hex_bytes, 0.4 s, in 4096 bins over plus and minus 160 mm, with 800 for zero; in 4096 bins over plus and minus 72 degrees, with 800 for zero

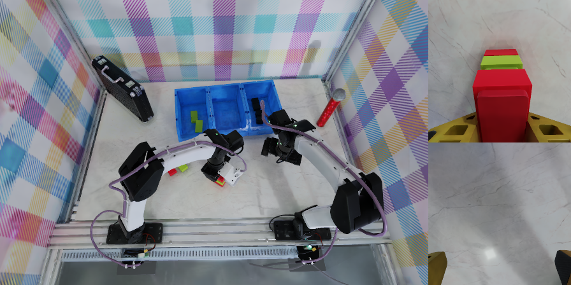R 233 835 409, 7 98 18, 95 -1 -32, 87. L -8 892 367, 0 100 0, -56 0 -83, 31. Camera 957, -1 87 49, 100 2 0

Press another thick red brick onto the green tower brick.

8008008008008008001317F88188837CA7E3808FFF
